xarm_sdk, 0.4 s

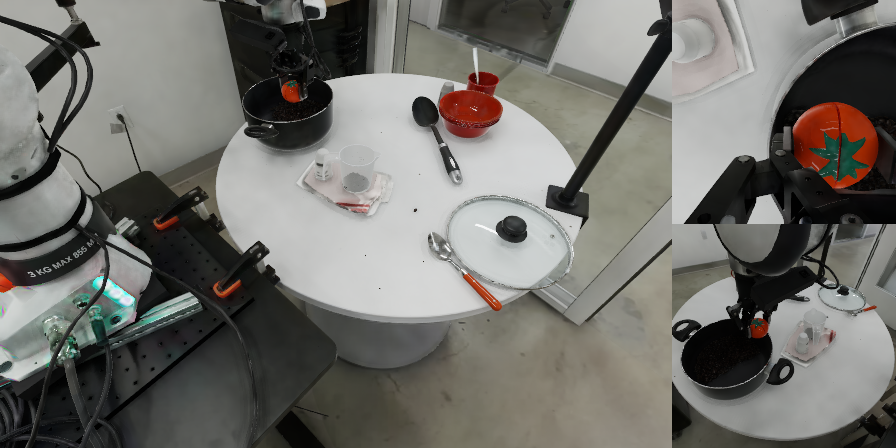R 549 183 160, 0 1 -100, -7 100 1, 57. Camera 49 -466 604, 45 48 -76, 69 -72 -4
arm.set_servo_cartesian([549.3, 182.6, 160.4, 179.4, 0.3, -176.1])
arm.set_gripper_position(553)

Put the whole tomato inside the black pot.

arm.set_servo_cartesian([545.8, 266.5, 158.1, 179.8, -0.1, -174.0])
arm.set_gripper_position(166)
